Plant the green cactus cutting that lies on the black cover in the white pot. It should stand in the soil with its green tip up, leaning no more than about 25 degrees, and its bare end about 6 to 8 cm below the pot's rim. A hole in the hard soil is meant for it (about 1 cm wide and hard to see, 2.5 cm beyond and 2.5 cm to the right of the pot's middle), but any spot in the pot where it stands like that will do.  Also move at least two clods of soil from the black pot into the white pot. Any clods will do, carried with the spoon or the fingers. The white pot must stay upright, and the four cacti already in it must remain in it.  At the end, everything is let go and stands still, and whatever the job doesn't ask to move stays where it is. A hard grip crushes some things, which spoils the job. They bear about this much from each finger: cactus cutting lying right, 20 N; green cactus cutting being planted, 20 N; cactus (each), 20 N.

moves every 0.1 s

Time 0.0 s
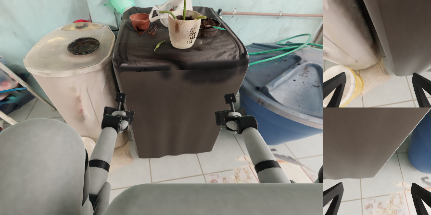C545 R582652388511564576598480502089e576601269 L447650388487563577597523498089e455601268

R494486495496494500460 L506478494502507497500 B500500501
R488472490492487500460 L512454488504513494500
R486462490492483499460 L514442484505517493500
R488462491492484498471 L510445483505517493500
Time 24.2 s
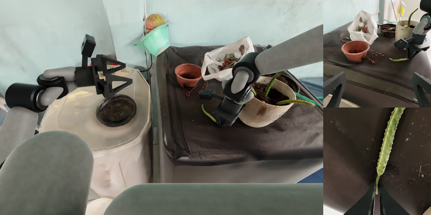C546 R554618342497600505569498572010e580505292 L474569356592514536536500407089e425588252

R497501496499500501509
R497501496
R497501496
R497501496
R490491507496507499513
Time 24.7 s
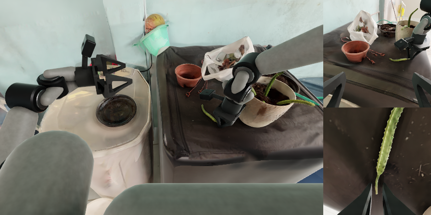C546 R555618341498600503571500571016e579506292 L474569356592514536536500407089e425588252

R483481517494514498513
R476482529496514497508
R479487532498512497500
R484495524498510497500
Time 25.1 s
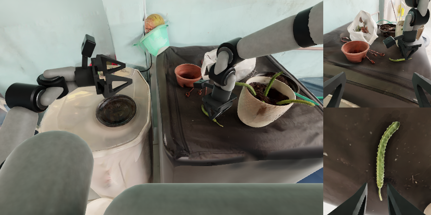C546 R548614349500600494583503556026e572510298 L474569356592514536536500407089e425588252

R490497513499505498500
R491495513500504498500
R492493516500505498500
R491494517501505499500
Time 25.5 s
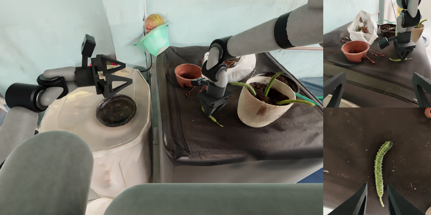C546 R545614352502600491587502549026e567514301 L474569356592514536536500407089e425588252

R491494512500504499500
R493494511500503499500
R493494512501503499500
R493494511501503499500
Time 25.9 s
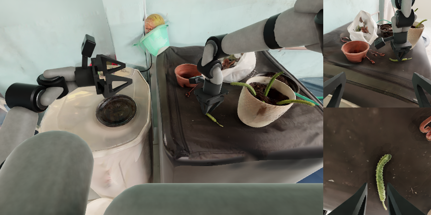C546 R543614355503599489589502545026e563516303 L474569356592514536536500407089e425588252

R493494511500503499500
R494494510
R495495507
R498495504
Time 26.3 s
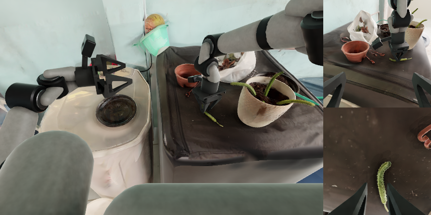C546 R542614357503599488590502543026e560518304 L474569356592514536536500407089e425588252

R498494504
R498494505
R499495504
R500496503
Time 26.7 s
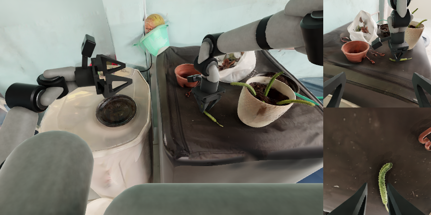C546 R541614357503599489590503543026e560518304 L474569356592514536536500407089e425588252

R500496502
R500497502
R500498501
hold
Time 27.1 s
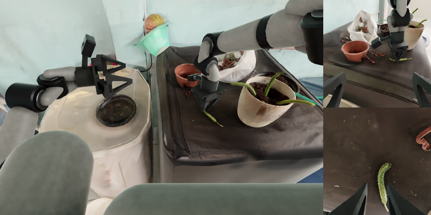C546 R541613357503599489590502543026e560518304 L474569356592514536536500407089e425588252

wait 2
R501502502
R502505503501501499500
R501507503
R500508500
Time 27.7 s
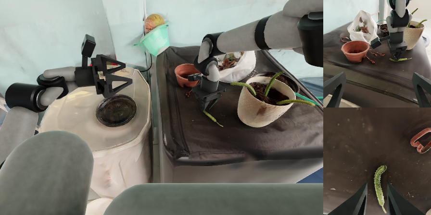C546 R542614358504599490590501543026e560519305 L474569356592514536536500407089e425588252

R500508499
R500508500
R500509500
R500507499
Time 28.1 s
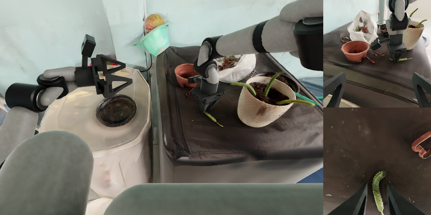C546 R543617359504599490591500542026e559521305 L474569356592514536536500407089e425588252

R499504499500500500480
R499502499500500501480
R499502499500500501491
hold
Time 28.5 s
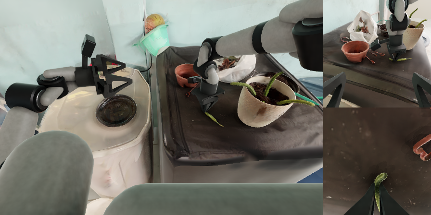C546 R542617359504599491591500542006e559521305 L474569356592514536536500407089e425588252

hold
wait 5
R498485500500496500500
R495470500501493501500
R493459503503488502500
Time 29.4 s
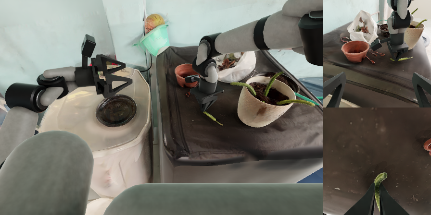C546 R540613358503600491587502550006e560517304 L474569356592514536536500407089e425588252

R497455507506484502500
R498456507506483502500
R496458506506483503500
R497471507505490502500
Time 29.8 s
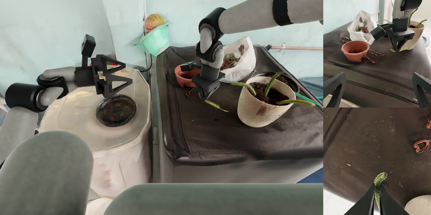C546 R538599358501600497573501568006e563506299 L474569356592514536536500407089e425588252

R500485505503497501500
R501495503
R502496503
R501496503
